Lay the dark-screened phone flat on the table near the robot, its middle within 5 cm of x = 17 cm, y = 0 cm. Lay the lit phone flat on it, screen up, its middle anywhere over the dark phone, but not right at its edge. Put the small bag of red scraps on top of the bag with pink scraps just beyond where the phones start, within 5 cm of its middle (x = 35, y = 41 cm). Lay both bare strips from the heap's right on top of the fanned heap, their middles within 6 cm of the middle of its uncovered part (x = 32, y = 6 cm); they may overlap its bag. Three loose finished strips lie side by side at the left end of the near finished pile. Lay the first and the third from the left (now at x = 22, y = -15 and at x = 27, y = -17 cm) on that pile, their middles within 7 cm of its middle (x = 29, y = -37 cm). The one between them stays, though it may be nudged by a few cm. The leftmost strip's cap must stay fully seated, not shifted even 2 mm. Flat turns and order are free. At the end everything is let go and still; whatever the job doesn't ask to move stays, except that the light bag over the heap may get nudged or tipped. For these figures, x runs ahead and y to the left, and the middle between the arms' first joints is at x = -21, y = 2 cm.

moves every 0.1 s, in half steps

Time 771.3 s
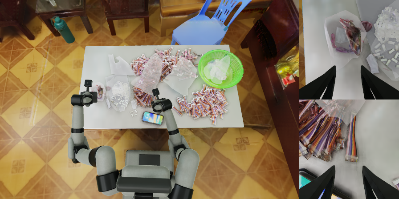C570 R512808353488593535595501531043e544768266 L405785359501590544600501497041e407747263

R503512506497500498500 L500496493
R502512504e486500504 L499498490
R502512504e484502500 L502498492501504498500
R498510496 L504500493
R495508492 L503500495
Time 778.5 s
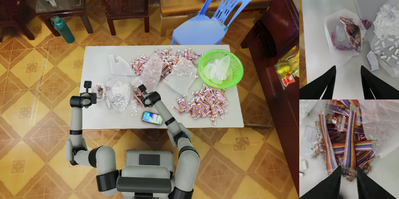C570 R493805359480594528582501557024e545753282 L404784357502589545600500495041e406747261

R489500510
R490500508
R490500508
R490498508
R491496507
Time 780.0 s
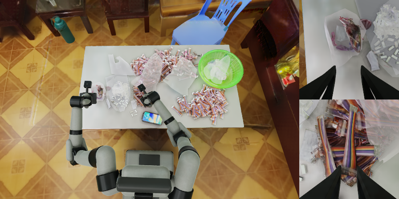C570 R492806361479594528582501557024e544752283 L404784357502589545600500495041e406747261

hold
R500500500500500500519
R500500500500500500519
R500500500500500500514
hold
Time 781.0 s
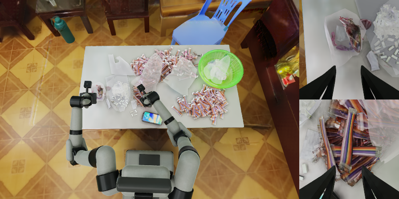C570 R491805360479593529580499560041e545751283 L404784357502589545600500495041e406747261

R506440494511480497500
R513438489514480496500
R522452471509480496500
R526460460508482495500
R530464453508482495500
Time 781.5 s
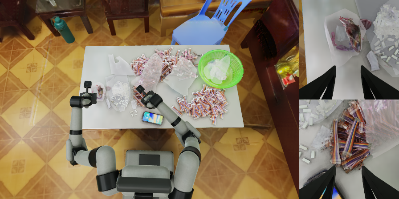C570 R493791356475590536569491572041e557747282 L404784357502589545600500495041e406747261

R529466452509482496500
R530470450508482495500
R531470451508482495500
R526470455509484496500
R525470461509486496500e559456484
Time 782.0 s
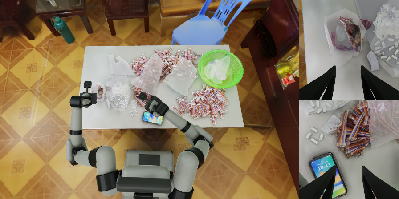C570 R498783344471588539556483581041e571743277 L404784357502589545600500495041e406747261

R514484476504492498500e536466494
R514490496
R508494507
R504496505
R504496505
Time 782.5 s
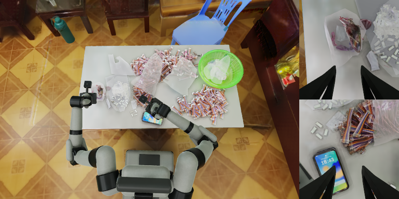C570 R500782341471588538554482582041e575739276 L404784357502589545600500495041e406747261

R502496504
R502496501
hold
hold
hold
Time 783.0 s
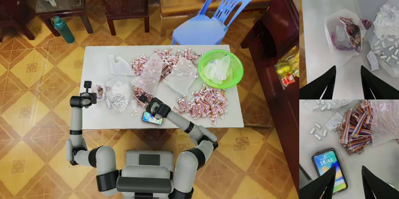C570 R500782342471587539554481582041e575739276 L404784357502589545600500495041e406747261

hold
hold
hold
hold
hold
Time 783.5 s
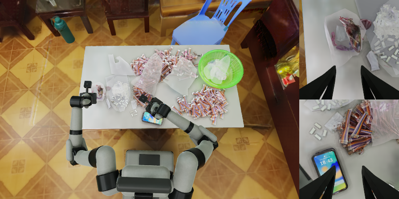C570 R500781342471587539554481582041e575739276 L404784357502589545600500495041e406747261

hold
hold
hold
hold
hold
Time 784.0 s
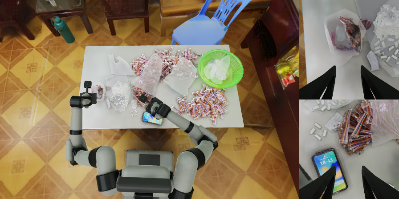C570 R500781342471587539554481582041e575739276 L404784357502589545600500495041e406747261

done
